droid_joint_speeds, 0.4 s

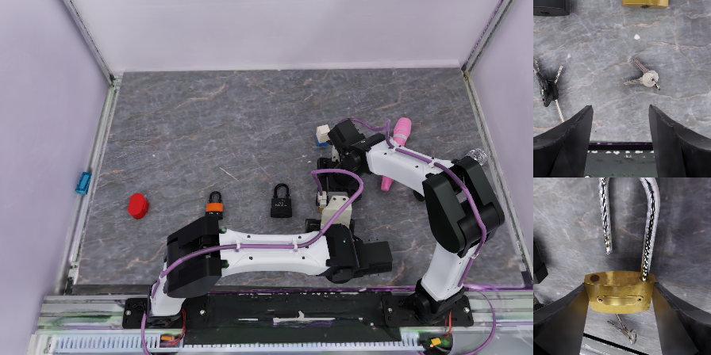R joints 28 104 66 -38 -12 29, 277 -98 32, 11 29 -95, 3 -96 -29, 57. L joints -83 113 91 -63 -42 -80, 132 -69 100, 67 2 -75, -1 -100 -3, 50. Camera -160 37 979, 47 3 -88, 0 -100 -3

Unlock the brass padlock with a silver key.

[0.19, 0.24, 0.29, -0.30, 0.40, 0.13, 0.54, 0.00, 0.00, 0.00, 0.00, 0.00, 0.00, 0.43]
